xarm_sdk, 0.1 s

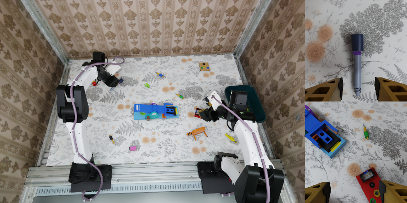R 264 -252 151, 57 49 -66, 66 -76 0, 56. L 505 226 71, 35 -24 -91, -68 -73 -7, 37. Camera -138 -9 939, 49 1 -87, -3 -100 -2
right.set_servo_cartesian([264.1, -252.1, 151.1, 179.9, -48.6, 41.0])
right.set_gripper_position(510)
left.set_servo_cartesian([504.9, 225.6, 70.5, -175.9, -24.7, -44.4])
left.set_gripper_position(338)

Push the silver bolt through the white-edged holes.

right.set_gripper_position(513)
left.set_servo_cartesian([509.4, 226.6, 54.6, -178.9, -24.5, -44.3])
left.set_gripper_position(340)
